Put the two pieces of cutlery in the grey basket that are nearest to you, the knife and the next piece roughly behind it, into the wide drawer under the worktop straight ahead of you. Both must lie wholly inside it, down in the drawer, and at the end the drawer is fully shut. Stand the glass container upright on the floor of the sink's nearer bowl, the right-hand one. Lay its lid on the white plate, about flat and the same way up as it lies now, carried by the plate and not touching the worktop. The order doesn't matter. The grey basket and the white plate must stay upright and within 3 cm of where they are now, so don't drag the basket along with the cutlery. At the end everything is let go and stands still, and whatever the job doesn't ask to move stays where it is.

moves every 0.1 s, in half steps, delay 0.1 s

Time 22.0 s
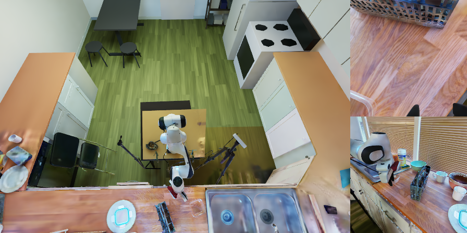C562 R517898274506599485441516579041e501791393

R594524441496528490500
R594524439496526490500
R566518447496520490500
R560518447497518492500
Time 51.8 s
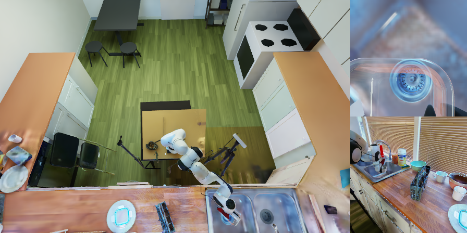C562 R622930240517597485430522568009e535830332

R510604465
R510600467
R507592470
R504578473
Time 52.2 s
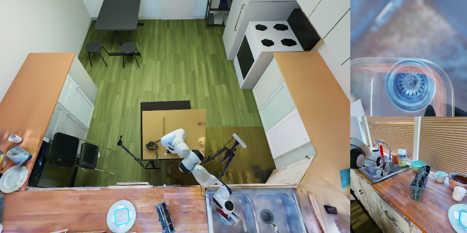C562 R623943238517597485430522568009e539838328

R501566476
R501554479
R500546480
R498540482
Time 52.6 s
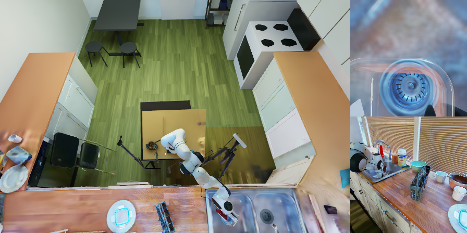C562 R624953237517597485430522568009e541845326

R498534482
R497532483
R497532483
R496534484
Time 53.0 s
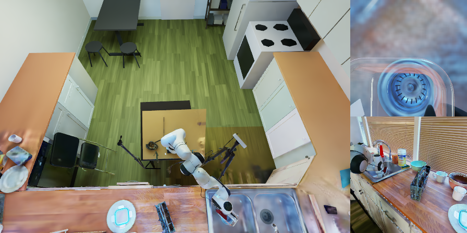C562 R624957236517597485430523568009e541848326

R496534484
R494530486
R496524487
R496520487
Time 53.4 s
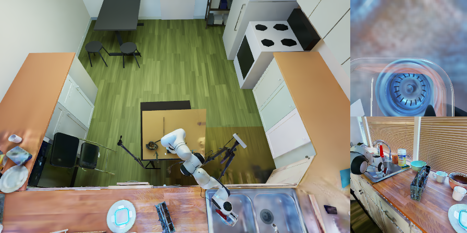C562 R624959236517597485430523568009e542849326

R497516486
R494516486
R494516486
R494516489
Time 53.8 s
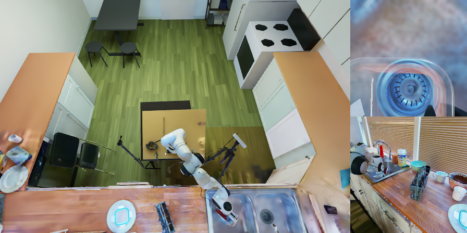C562 R625959236517597485430523568009e542850326

R497512492
R499506496
hold
hold
